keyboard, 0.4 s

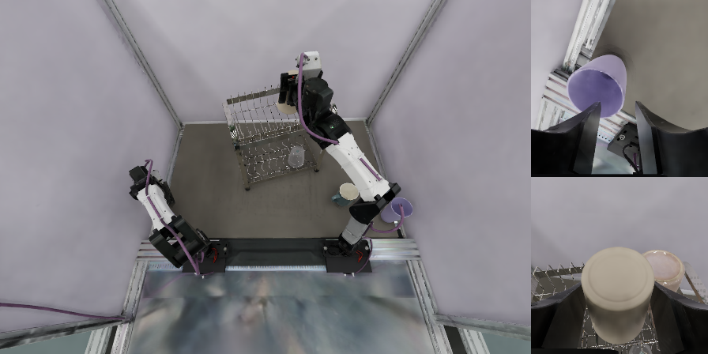R 75 457 604, -18 -2 98, 98 6 18, 70. L -460 831 325, -29 93 22, 86 15 49, 42. Camera 965, -3 87 49, 100 3 0

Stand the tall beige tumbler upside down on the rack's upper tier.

R> a4 f37 w6 k3 l2 x41 L> a8 f14 w1 i2 j2 x1
